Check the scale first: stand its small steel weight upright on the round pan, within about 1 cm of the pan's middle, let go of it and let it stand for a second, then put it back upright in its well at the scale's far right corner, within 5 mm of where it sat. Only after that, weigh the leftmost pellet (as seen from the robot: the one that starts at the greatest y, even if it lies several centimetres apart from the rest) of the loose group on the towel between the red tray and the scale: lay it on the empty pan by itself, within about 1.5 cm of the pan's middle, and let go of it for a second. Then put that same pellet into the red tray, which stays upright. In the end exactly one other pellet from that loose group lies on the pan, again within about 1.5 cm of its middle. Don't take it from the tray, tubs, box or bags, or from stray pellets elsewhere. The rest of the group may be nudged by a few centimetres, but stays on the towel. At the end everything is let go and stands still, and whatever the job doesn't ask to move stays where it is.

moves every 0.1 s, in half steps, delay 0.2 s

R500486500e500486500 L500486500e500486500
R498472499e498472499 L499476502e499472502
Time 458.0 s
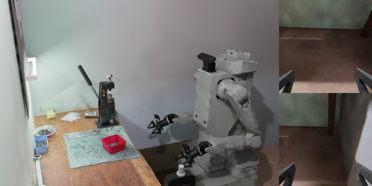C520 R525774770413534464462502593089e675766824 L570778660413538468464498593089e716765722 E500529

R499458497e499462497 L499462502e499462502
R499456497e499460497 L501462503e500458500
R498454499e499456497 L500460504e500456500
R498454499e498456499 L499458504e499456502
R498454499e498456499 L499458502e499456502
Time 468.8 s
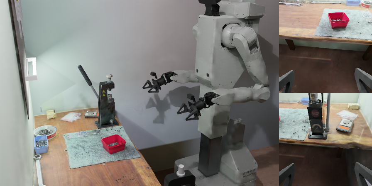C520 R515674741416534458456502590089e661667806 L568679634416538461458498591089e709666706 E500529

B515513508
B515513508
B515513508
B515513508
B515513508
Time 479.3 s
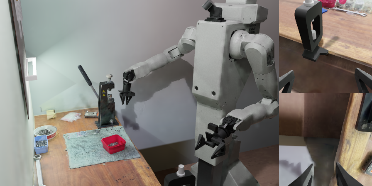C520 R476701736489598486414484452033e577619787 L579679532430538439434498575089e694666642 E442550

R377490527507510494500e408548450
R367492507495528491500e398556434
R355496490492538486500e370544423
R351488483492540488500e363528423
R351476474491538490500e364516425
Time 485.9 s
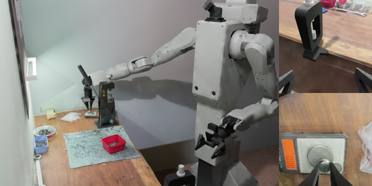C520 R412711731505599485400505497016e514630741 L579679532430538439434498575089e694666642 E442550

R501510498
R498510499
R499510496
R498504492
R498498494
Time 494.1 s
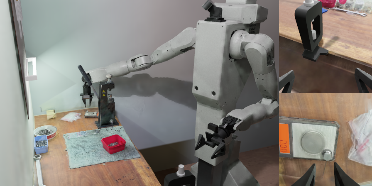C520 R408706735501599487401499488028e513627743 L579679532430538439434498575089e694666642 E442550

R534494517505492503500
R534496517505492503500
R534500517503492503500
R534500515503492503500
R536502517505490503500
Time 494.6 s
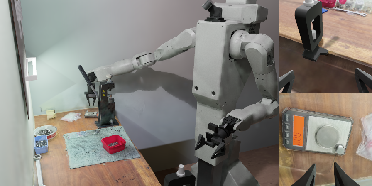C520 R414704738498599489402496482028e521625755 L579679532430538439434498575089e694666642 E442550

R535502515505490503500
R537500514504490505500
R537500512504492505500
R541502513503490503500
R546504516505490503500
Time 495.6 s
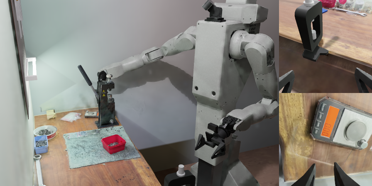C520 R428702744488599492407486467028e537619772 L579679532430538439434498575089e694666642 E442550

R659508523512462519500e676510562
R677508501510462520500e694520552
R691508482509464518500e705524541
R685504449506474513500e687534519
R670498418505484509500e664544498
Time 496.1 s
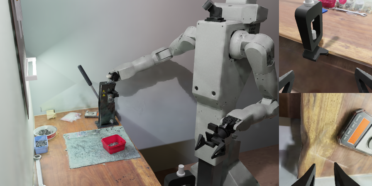C520 R447703746479598495416479449028e559622781 L579679532430538439434498575089e694666642 E442550

R640492387502492506500e627554480
R613490365e593564463
R582490353e558566454
R554488362492500502500
R531484383
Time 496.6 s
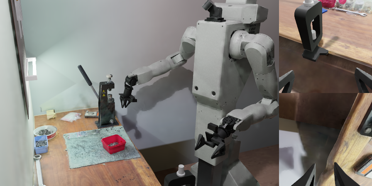C520 R478706727476597497422479441028e584632779 L579679532430538439434498575089e694666641 E442550

R525482386e494544458
R523488379e484550451
R513488373
R495488383
R482482424
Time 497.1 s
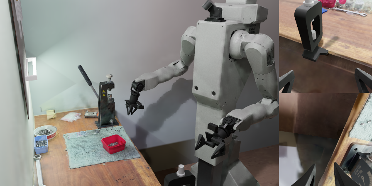C520 R488706698476597496422478442028e585644769 L579679532430538439434498575089e694666641 E442550

R471480429499500504500
R480486452
R475496426500498494500
R451490408501500489500
R426490388502500487500e370528409
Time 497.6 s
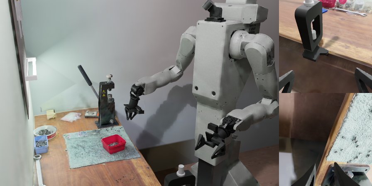C520 R487705679476597495422478441028e574652759 L579679532430538439434498575089e694666642 E442550

R402482376502500487500e350520393
R380482374504502484500e336512381
R362482369503502482500e327504363
R354482363505502480500e322494352
R345480360505502480500e318484338
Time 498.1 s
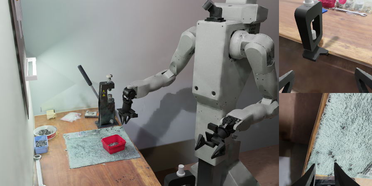C520 R478707664484599496421485441028e558656747 L579679532430538439434498575089e694666641 E442550

R341478361505502480500e321474335
R337474362505500480500e322464331
R343472368505500480500e332458338
R350472377505500482500e342450344
R364474391504502484500e359448360
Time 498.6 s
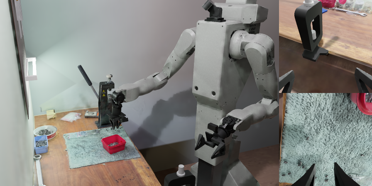C520 R465708650492600498420492441028e542657732 L579679532430538439434498575089e694666641 E442550

R378480404502502487500e377448377
R399488425504502491500e399452402
R419494442502502493500e420458425
R439502463e442466452
R459506481e464474475
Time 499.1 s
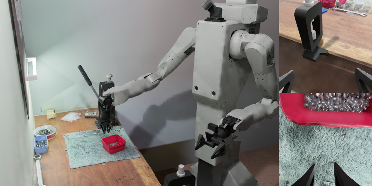C520 R452709638499600500420499441028e527654717 L579679532430538439434498575089e694666641 E442550

R480506497
R495508506
R503508503
R502504501
hold
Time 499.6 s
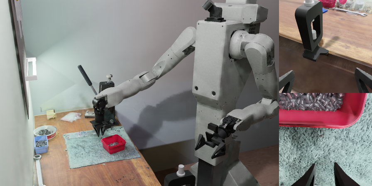C520 R444711633500600500419499441028e520650711 L579679532430538439434498575089e694666642 E442550

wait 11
R510502491
R518506482500502500500
R526510474500504500500
R534514465500504500500
R527514471e500498494
R515512481500502500500e496494499
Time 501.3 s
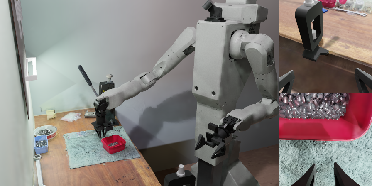C520 R448713631500600500418500443028e521651710 L579679532430538439434498575089e694666642 E442550

R502506493
R489502499
R494500500
R496496499
R496492499
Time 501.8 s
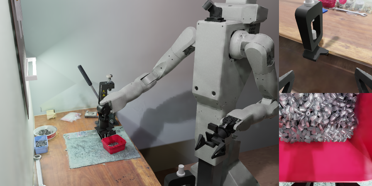C520 R452718628500600500418501443028e522652709 L579679532430538439434498575089e694666642 E442550

R498494499
R497494497
R495494497
R496492499
R498494499
R500496500
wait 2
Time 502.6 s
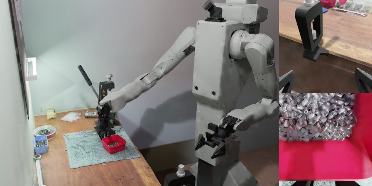C520 R451718628500600500418500443028e522652709 L579679532430538439434498575089e694666642 E442550

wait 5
R500502500
R500506500
R500506500
R500506500
R501506498
R503508497
R503508497e493490504
R501506498e491490505
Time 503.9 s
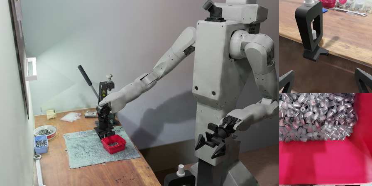C520 R451719628500600500417500444028e522652709 L579679532430538439434498575089e694666642 E442550

R500504500
R499504502
R500506500
R498508501
R500500500
R500500500
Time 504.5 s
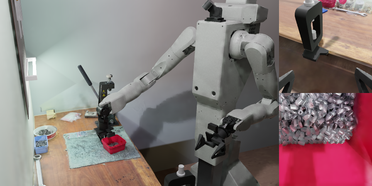C520 R451720627500600500417500444028e521651709 L579679532430538439434498575089e694666642 E442550

hold
hold
hold
R500504500
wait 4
R500502500500500500495
R500502500500500500495
R500502500500500500492
R498502499500500500492
R498502499499500502492
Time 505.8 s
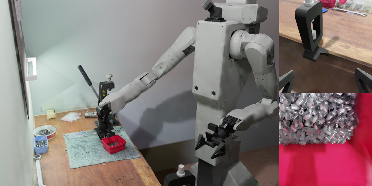C520 R451720628501600500417501444024e521651708 L579679532430538439434498575089e694666642 E442550

R495502497499500502492
R493502498499500502493
R495502497499500502495
R493502498499500504495
R493502498499500504495
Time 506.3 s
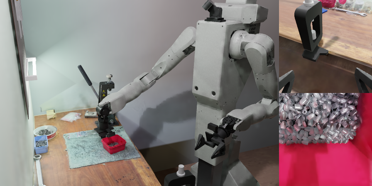C520 R452720628502600501417502444009e521651709 L579679532430538439434498575089e694666641 E442550

R493502498499500504495
R493502498499500504495
R493502498499500504495
R493502498499498504506
R493502498
R493502498
R493502498
R493502498
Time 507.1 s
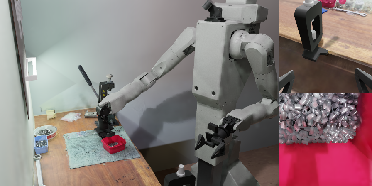C520 R452720628502600501417502444007e521651709 L579679532430538439434498575089e694666641 E442550

R493502498
R493502498
R493502498
R493492498
R493482498
R496466501
R503452503
R493450512
R487454518e477470528
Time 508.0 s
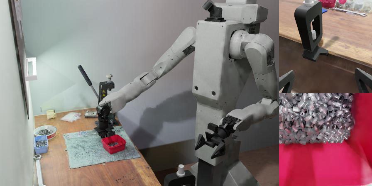C520 R451718627500600500418500443007e520650710 L579679532430538439434498575089e694666641 E442550

R489466520e478472525
R489474520
R490476507
R498482499
R503488497
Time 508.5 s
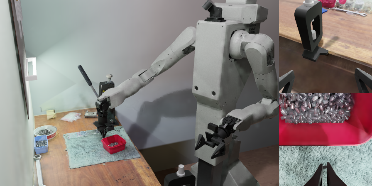C520 R449712632500600501417500444007e517646715 L579679532430538439434498575089e694666641 E442550

R503490497
R502490499
R502490499
R501490498
R499492498
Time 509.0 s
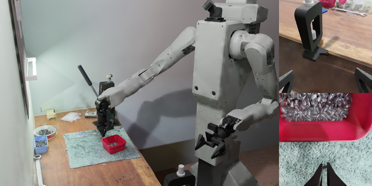C520 R449711632500600501418500443007e517646715 L579679532430538439434498575089e694666641 E442550

R500494500
hold
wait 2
R500482500498502501500
R501468502499502502500
R517456516497502505500
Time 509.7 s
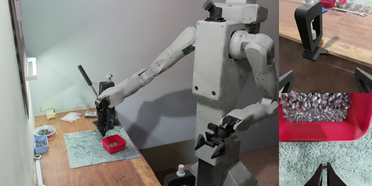C520 R449710631500600501417501444007e517646716 L579679532430538439434498575089e694666641 E442550

R529452535496502509500
R556478565496504509500e517468610
R577506586498504509500e531464629
R590520603501504510500
R597516605498504513500e558460637
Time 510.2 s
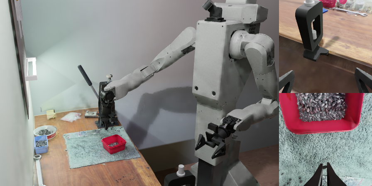C520 R455700634493600495416491446007e518642727 L579679532430538439434498575089e694666642 E442550

R603512606496504514500e567452641
R617512612496504514500e576444649
R619514624496504516500e585436652
R620512634494504516500e595428656
R619510645495504518500e606420659
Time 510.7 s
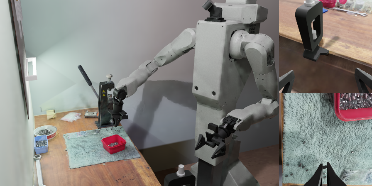C520 R468702648486599493416485449007e526638747 L579679532430538439434498575089e694666642 E442550

R618510658495506518500e620412663
R613508676495506518500e631404668
R606506696494506516500e648396670
R591504724497508511500e659388671
R578502750500508506500e673386667
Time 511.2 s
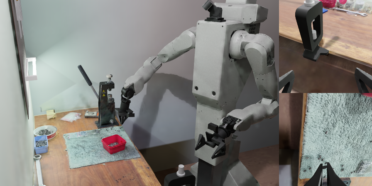C520 R475704659482598491415480451007e534634759 L579679532430538439434498575089e694666642 E442550

R554500776501510502500e681390658
R532498799504510499500e688400648
R507496816505512495500e686410634
R485496833506512492500e682424619
R466498847507514490500e670438601 Le499502498
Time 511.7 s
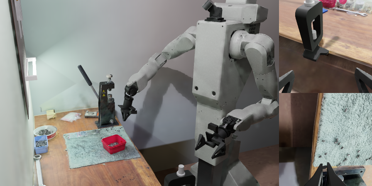C520 R479705675480597490414478454007e546629771 L579679532430538439434498575089e694666642 E442550

R448500856509514487500e653456583 Le499508498
R433504860512516484500e629468565
R426504852512516482500e601480546 L500504500
R417506819512516482500e559494523
R420510758510516483500e515508502
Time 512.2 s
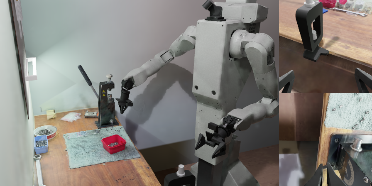C520 R473703699482598490413480455007e559625778 L579678532431538439434498575089e694665642 E442550

R427516658510516478500
R424512574510514476500
R396490543511512480500e374490460
R378474538510512485500e365484450
R392486523509512481500e366484439
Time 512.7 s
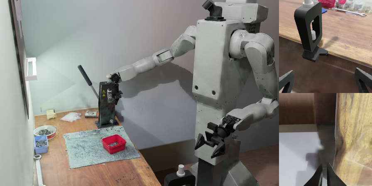C520 R459708752503600501405503468007e558624779 L578678532430538440434498575089e694665641 E442550

R398496521510514476500e360484426
R392492515512516476500e354488407
R380486503514516475500e343496381
R365480472507522488500e354500378
R347474446504528499500e362504373
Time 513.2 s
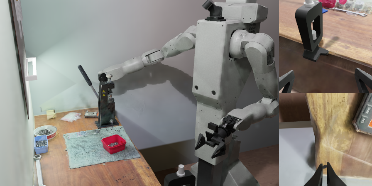C520 R442707755513599506405514473007e538622770 L579678532430538439434498575089e694665642 E442550

R350472418501532510500e379506385
R353472395497536518500e399510394
R362472382495538524500e415514406
R372472374493536527500e431516418
R388478380491532527500e446518428
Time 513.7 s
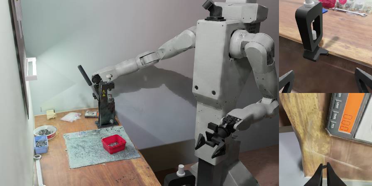C520 R431708749515599505403515481007e527625760 L579678532430538439434498575089e694665642 E442550

R408484391493528525500e460520441
R437500418493520519500e474522453
R467514449495510510500e486522467
R491524482
R502530501
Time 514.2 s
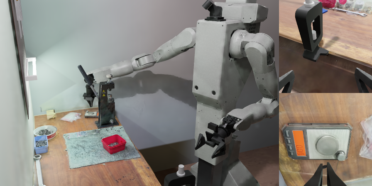C520 R414704731500600500400500497007e519627750 L579678532430538439434498575089e694665642 E442550

R503528503
R502526501
R499514498
R500508500
R501506502
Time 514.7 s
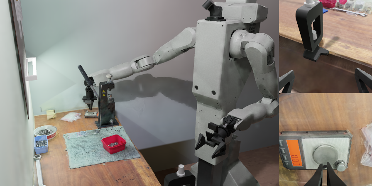C520 R414709730500600500400500498007e518629746 L579678532431538439434498575089e694665642 E442550

R501504502
R501504502
R501504502
R501506502
R500504500
R500504500
R502504499
R500504500
R500504500
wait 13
R501512502
R501522504
R503524503
R502518499
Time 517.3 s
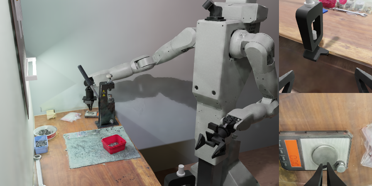C520 R414710730500600500400500498007e518630746 L579678532431538439434498575089e694665642 E442550

R500514500
R498510499
R498510501
R499512498
R500510500
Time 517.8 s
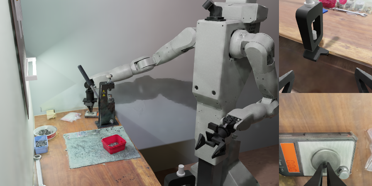C520 R414714731500600500400500498007e518631744 L579678532431538439434498575089e694665642 E442550

R499506498
hold
hold
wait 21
R500502500500500500514
R500502500500500500510
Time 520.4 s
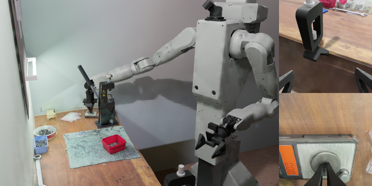C520 R414715730500600500400500498007e518631743 L579678532431538439434498575089e694665642 E442550

R500502500500500500506
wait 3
R501496502
R500488500
R500486500
R501486502
